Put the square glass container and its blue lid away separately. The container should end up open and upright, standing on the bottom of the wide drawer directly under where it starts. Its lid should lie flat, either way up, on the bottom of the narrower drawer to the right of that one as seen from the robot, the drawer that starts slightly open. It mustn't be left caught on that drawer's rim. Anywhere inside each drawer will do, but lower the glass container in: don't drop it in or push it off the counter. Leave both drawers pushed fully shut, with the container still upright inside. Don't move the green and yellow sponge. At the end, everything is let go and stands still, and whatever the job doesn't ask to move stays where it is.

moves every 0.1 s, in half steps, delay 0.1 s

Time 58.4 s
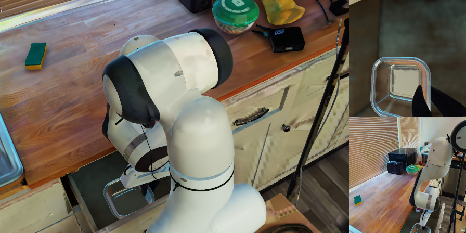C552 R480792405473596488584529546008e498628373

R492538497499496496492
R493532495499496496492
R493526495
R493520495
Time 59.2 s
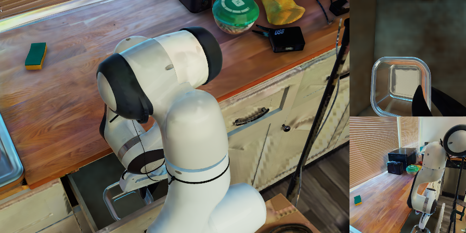C552 R479796405476596489584527547008e495631378

R500506500
R502502502
R502500504
hold
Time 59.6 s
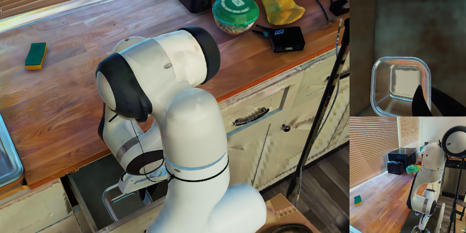C552 R479797405476596488584527547008e495632379

hold
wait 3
R500500502
R503502506
R503502506500498500528
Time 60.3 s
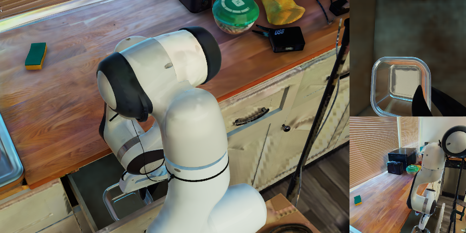C552 R479797405476596488584527547008e495632380

R503502506500498500528
R504504503500498500520
R506504499
R506504499
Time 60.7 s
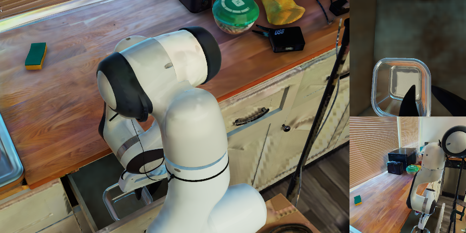C552 R479797406475596489584527548034e495632380

R506504497
R506504497
R512472502
R521438505
R533398506496502501500
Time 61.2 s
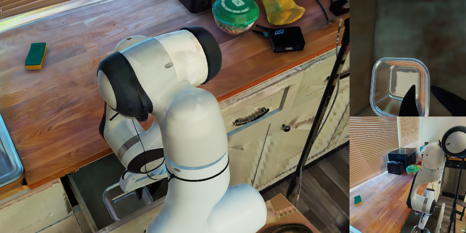C552 R480797407476596488583526549034e496631379

R536360497494504503500
R547328488493506505500
R556312477491506507500
R579316470489506507493
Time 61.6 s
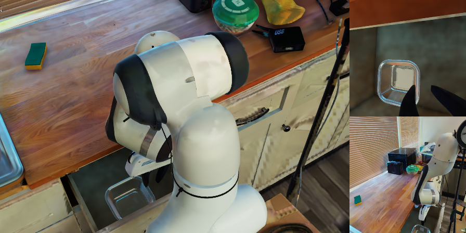C552 R486783411478596483582527550034e506624365

R601330469489504505493
R619354469488504503487
R629376470486502502490
R633412453483500496485
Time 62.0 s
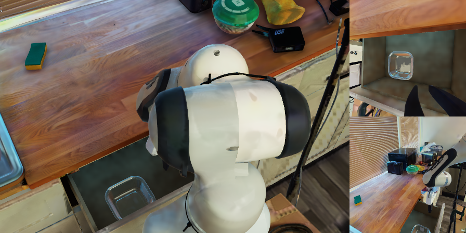C552 R501760409475594476581534549022e520618338

R636440443479496493490
R633474423476492489491
R632498409476490487495
R596538427480492488493
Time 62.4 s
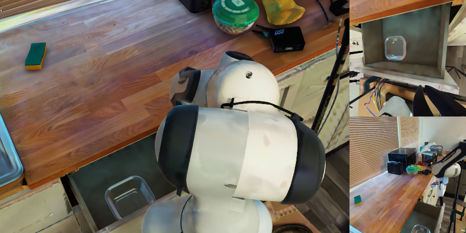C552 R523752401479592466581536546004e521619328

R562572450487494492500
R525604475491496495500
R507628493494496497500
R502600498494496497500
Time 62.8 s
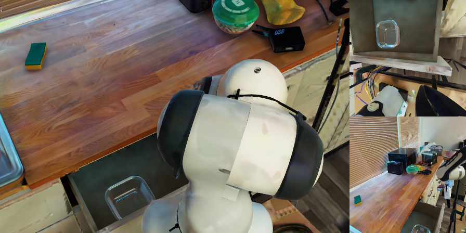C552 R533760394482591462581535546000e522618334

R496564499492498499500
R487530512496500501500
R482506531502502502500
R475496543508502501500
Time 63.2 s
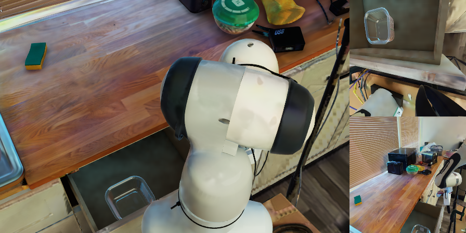C552 R533771393484589458581536546000e522619349

R471496544508502501500
R466498551510502501500
R459500558510504501500
R447502579512504500500
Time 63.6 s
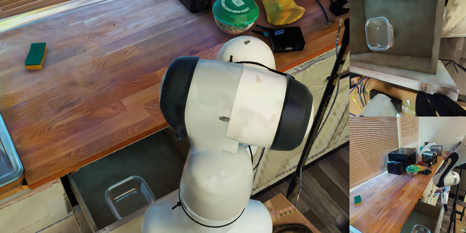C552 R531770398484591462581534547000e522619350

R431502609518504500500
R418502635522504499500
R410500650524502497500
R407500655524504497500
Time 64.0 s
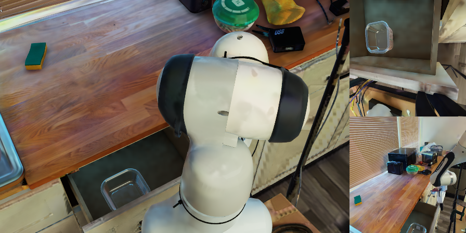C552 R526771407482593468582532547000e521619353

R407498655522506497500
R406498653522508497500
R406496651522508497500
R406496651524508499500
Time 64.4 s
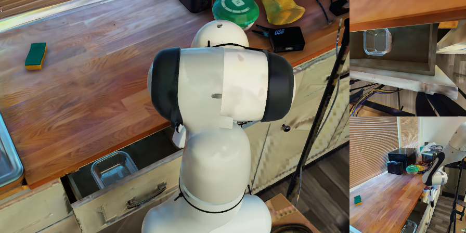C552 R517771424482596477583527549000e518621361

R404494653524510499500
R416494634522510499500
R426492614518508500500
R437492593514508500500
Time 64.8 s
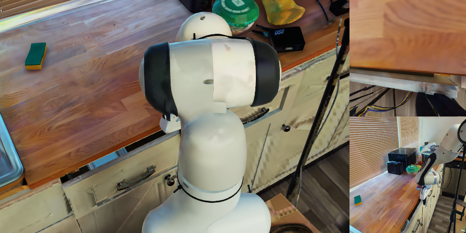C552 R509772439483597485584522550000e515623368

R445490575512508502500
R448490569512508502500
R445488577514508502500
R440488586516506502500
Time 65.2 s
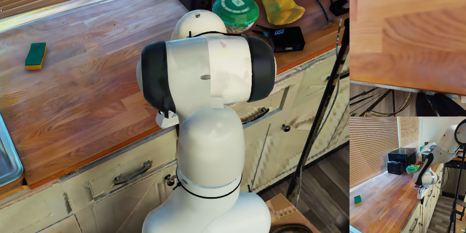C552 R507772442482598487584522549000e514624370

R435488593518506502500
R437488593518506502500
R437488593518504502500
R437488593518504500500
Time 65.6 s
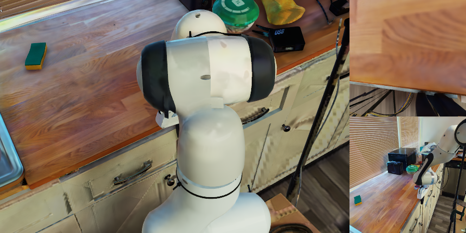C552 R507772443482597487585522548000e514624370

R437488593518504500500
R437488593518504500500
R437488593518504500500
R437488593518504500500
R437488593518504500500
R475496541518504500500
R513502488518504500500
R539480471516502498514
R560452448509502495511
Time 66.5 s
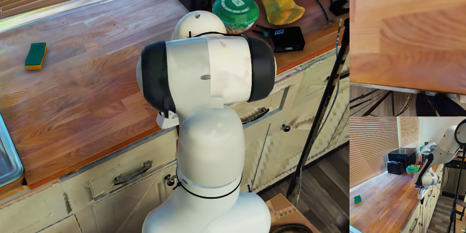C552 R508773443482598491585520549001e514624369

R561430444505502495530
R556416447503500496523
R544414448501502496535
R536420449499504496524
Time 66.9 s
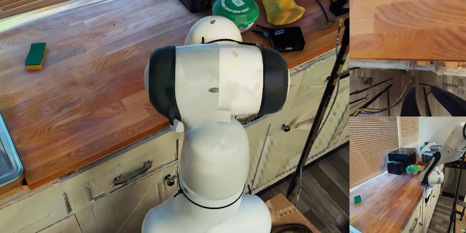C552 R519768438485599493585516550037e517621362

R536426451499504494535
R536430451499504494525
R523448461499504496513
R508464469500506498500
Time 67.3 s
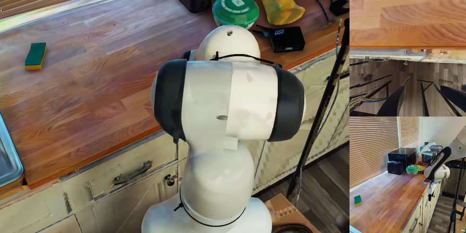C552 R526759434487599493585515551078e520619350

R497478476500506498500
R494488481
R494490483
R494490485
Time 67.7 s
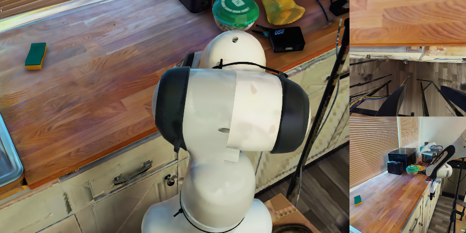C552 R527756432487599493585514551078e520618346

R492488487
R493490489
R493492493
R494496497
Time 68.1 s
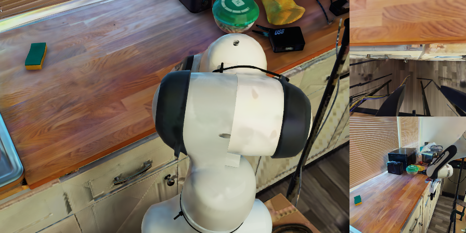C552 R527755431488599493586514549078e520618344

R496500501
hold
R501504504
R502504504
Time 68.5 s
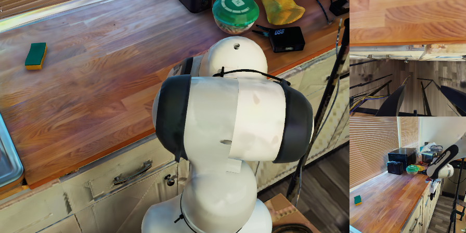C552 R526755430488599494586514549078e520618342

R502504504
R502504504
R502504504
R502504504
R502504504
R502504504
R501504504
R501502504
R501502504
R503500506
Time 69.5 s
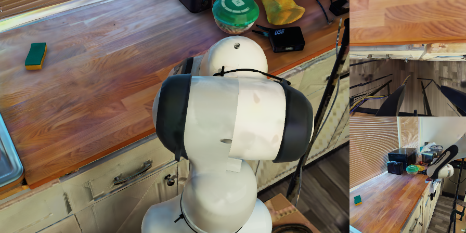C552 R526755430488599493586514549078e520618342

R503500506
R501500506
R501500504
hold
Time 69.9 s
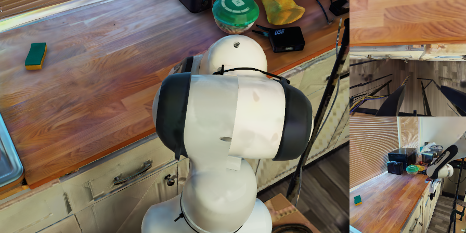C552 R526755430488599493586514549078e520618343

hold
hold
hold
hold
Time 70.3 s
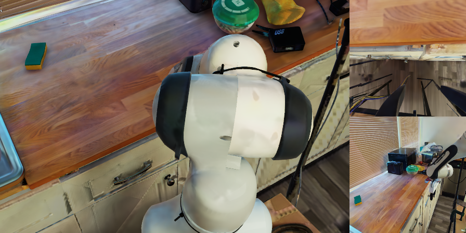C552 R526755431488599493586514549078e520618343

hold
hold
hold
hold
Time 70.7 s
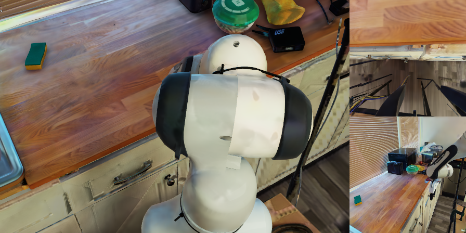C552 R526755431488599493586514549078e520618343

hold
hold
hold
hold
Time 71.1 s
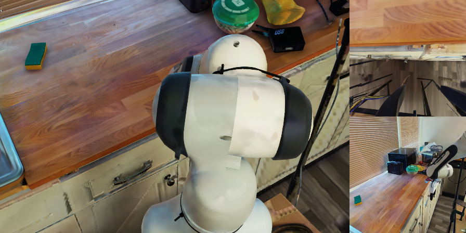C552 R526755431488599493586514549078e520618343

done
